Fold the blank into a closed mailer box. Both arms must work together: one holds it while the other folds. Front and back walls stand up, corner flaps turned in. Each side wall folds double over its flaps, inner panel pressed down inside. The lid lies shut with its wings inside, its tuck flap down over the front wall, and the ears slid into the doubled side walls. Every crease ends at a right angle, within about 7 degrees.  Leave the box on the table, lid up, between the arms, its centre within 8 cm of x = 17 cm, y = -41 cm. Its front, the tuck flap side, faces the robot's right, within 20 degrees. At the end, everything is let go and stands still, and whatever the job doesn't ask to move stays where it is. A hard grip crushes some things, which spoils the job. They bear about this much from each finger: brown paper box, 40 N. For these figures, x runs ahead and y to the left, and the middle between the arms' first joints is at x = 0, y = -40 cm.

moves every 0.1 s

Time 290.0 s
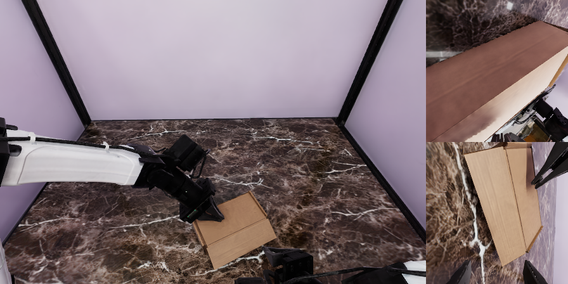C540 R527627300459559570498423564051 L505629325567573485573440532000

R499515514505485485500 L499502500
R497514513504489489500
R494515510503490491500
R493514507502490493500
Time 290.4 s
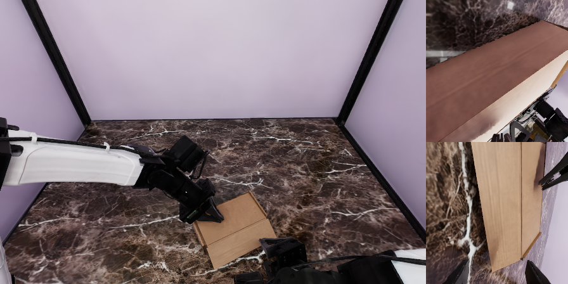C540 R527630305461561569483422560054 L505629325566573485573440533000

R494514507502491494500
R496514508501493495500
R496511505501494496500
R495510504500495498500
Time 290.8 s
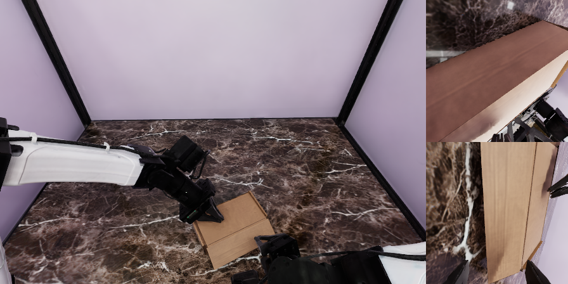C540 R526632309461562568475422557054 L505629325566573485573440533000

R495509504500496499500
R495509505499497500500
R496508504
R497507501
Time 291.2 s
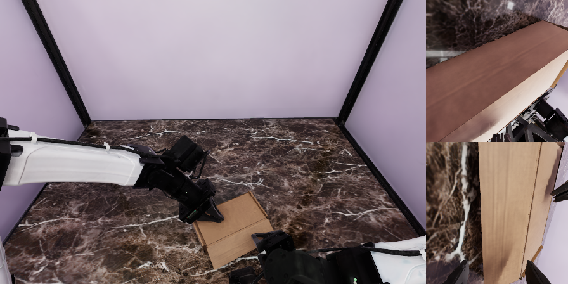C540 R525634311460562568474422556054 L505629325566573485573440533000

R498505498
R499505497
R500505497
R500505497
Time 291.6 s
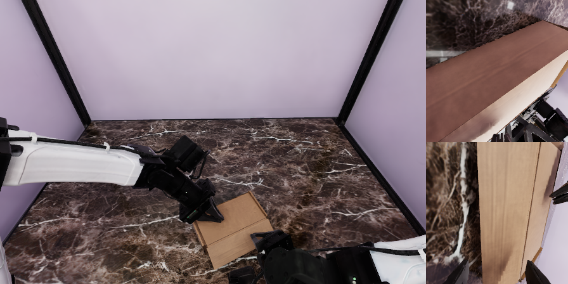C540 R525634311459562567474422556054 L505629325566573485573440533000

R501505498
R500504498
R500502499
hold
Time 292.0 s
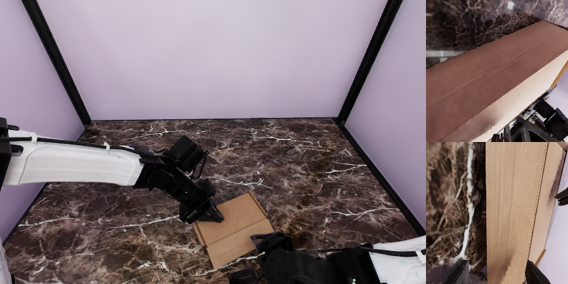C540 R525635310459563566473422557054 L505629325566573485573440533000

hold
hold
hold
R498499505500500500506 L500503500
R496498509500500500506 L500506500
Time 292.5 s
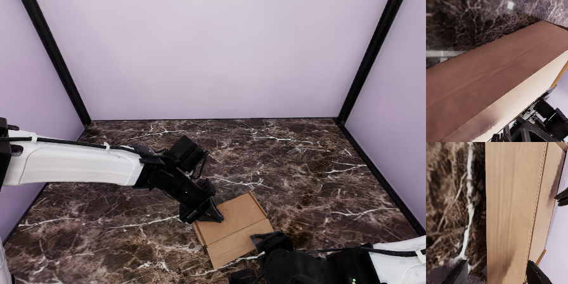C540 R525635311459563566473422557058 L505629325566573485573440533000

R494498513500500500505 L500507500
R492497514 L500508500
R489494512 L499508500
R487490511 L499507500
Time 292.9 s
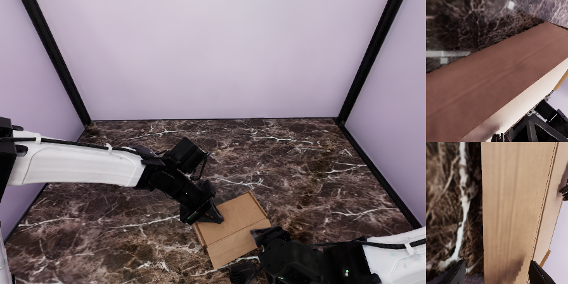C540 R526637314461564566472424558060 L505631325566573485573441533000

R487487507501499503500 L499506500
R489486503501499503500 L500505499
R492485499504499504495 L499505499
R493483496506499505495 L499505499
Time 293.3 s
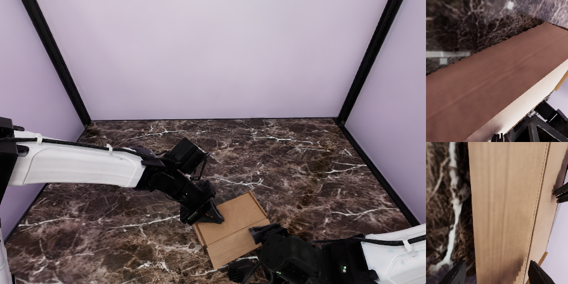C540 R525636315460564566472423557058 L505631325567573485573440533000

R495480496510500506492 L499505499
R497478496513500507492 L499505499
R500477499515501508492 L498504499
R500476502516502509492 L498504499
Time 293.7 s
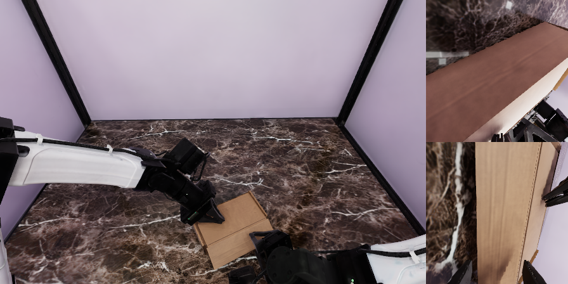C540 R524634313457557570473418550047 L505631325567572485572439532000

R498477504512503508492 L498504499
R496476505512503509492 L497504499
R496477506511503508492 L497504499
R497482505511502507492 L497504499
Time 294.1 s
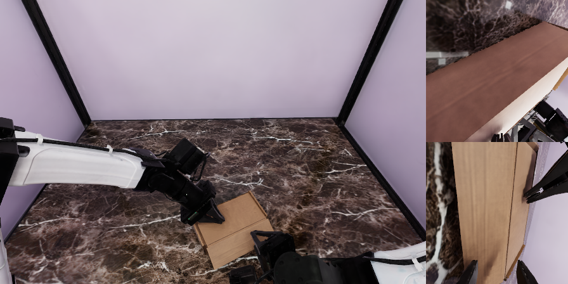C540 R524630313454547575478412542036 L505631325568572485572439532000

R498486504510502506492 L498504499
R498492503508502505492 L497504499
R499496501506502503492 L497504499
R499495501504501503492 L497504499
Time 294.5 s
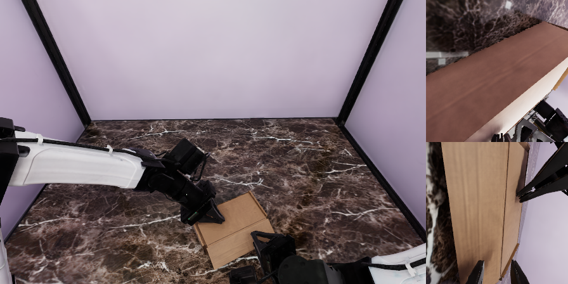C540 R524630314453542578481409537025 L505631325568572485572439532000

R499494500503501502492 L498504499
R499494501503501502492 L498503499
R500494501502502501492 L497503499
R500495501502502501492 L497503499
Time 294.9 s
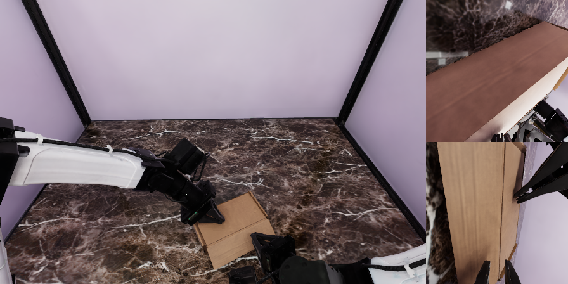C540 R523629314452540578482409536014 L505631325568572485572439532000

R501496501502502501494 L497503499
R500496500502501500495 L498503499
R500497500501501501495 L498503499
R499498500501501501495 L498503499
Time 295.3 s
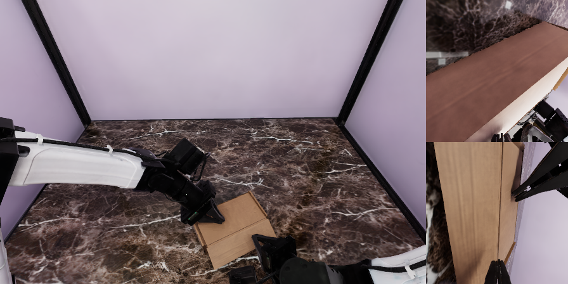C540 R524629314453539579482408535002 L505631325568572485572439532000

R499498501 L498503499
L498503499
L498502499
L498502499
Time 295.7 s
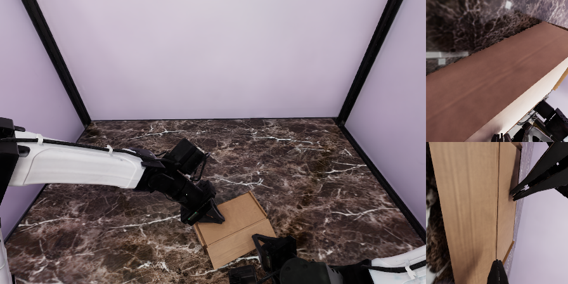C540 R523628314454538580483408535000 L505631325568572485572439532000

L499502499
L499502499
L499502499
L499502499
L499502499
L499502500
L499502500
L499502499
L499502499
L499502499
L499502500
L499502500
L499502500
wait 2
L499502499
R505500490494499497526 L499502499
R509500480489499495526
R510504479483499492540 L499502500
R510509483479500491523
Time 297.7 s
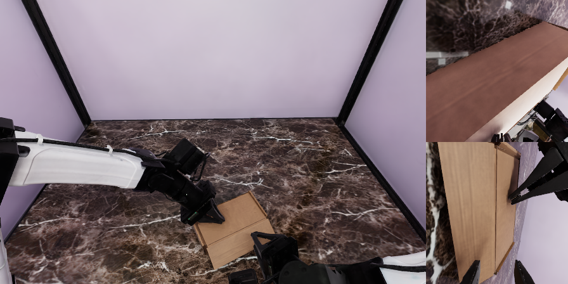C540 R523626310452545576482411541040 L505631325568572485572439532000

R511524493480501489527 L499502500
R512535498482501487514
R511533504487501490510 L499502499
R505526507491500493500
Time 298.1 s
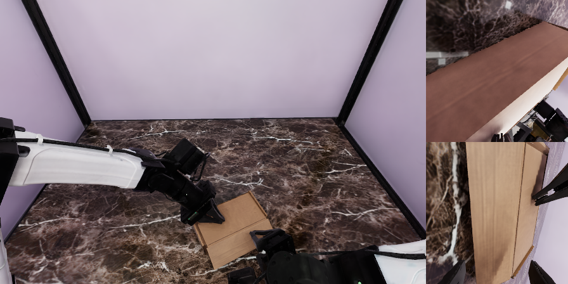C540 R524632311458559569475419554061 L505631325568572485572439532000

R499515510494500497500
R495507512496499499500 L499502500
R491501512 L499502500
R492499508 L499502500
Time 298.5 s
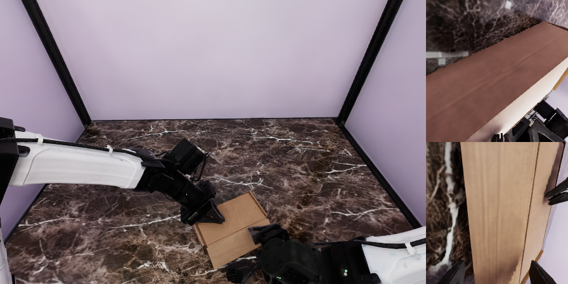C540 R524635315460562567474422557061 L505631325568572485572439532000

R494500506 L499502500
R495501505 L499502500
R495501507 L499502499
R495500507 L499502499
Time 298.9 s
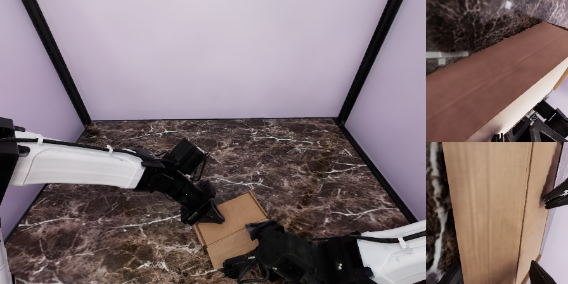C540 R522635317460562567474422557061 L505631325568572485572439532000

R495499507 L499502499
R495499506 L499502500
R497500503
R497499502 L499502500
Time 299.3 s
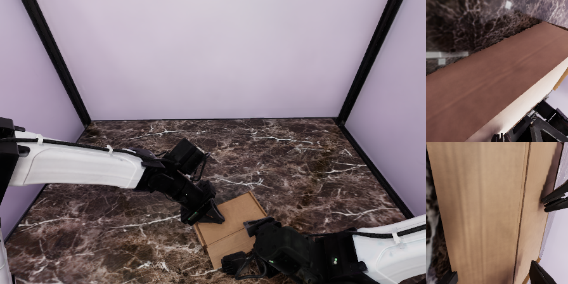C540 R522635318460563566473423557061 L505631325568572485572439532000

R498498501
R498498501 L499502499
R498498501
R498498501 L499502500
R498498501 L499502500
R498498501 L499502500
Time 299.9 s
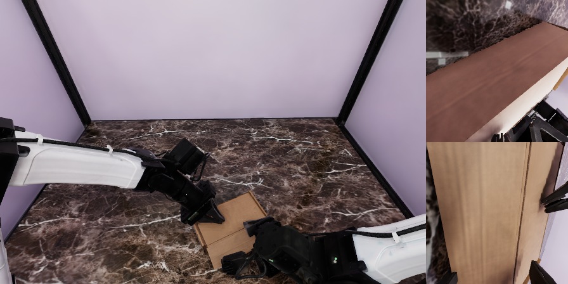C540 R521635318459563566473423557062 L505631325568572485572439532000

R498498501 L499502499
R498498501 L499502500
R499498501 L499502500
R499498501 L499502500
R499498500
R500498498502500501500
R501497495503500502500 L499502499
R502494494504500502495
R504491494506501503495 L499502499
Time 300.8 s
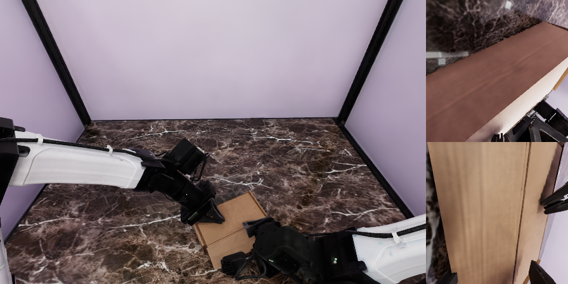C540 R521635318459563566472423557059 L505631325568572485572439532000

R505488494508501504492
R506486495510502505492 L499502500
R508486496511502505492 L499502500
R510488496512502505492
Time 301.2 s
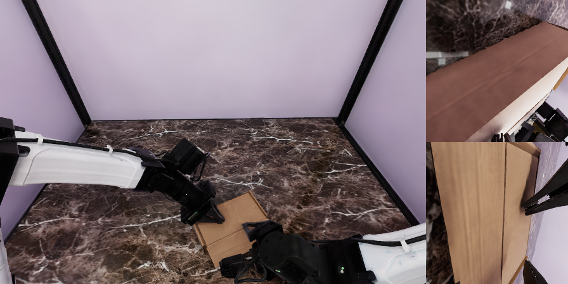C540 R520630317455555570478417551049 L505631325568572485572439532000

R513492496512502503492 L499502500
R513494496512502502492 L499502500
R512495497511502502492 L499502500
R511496498511502502492
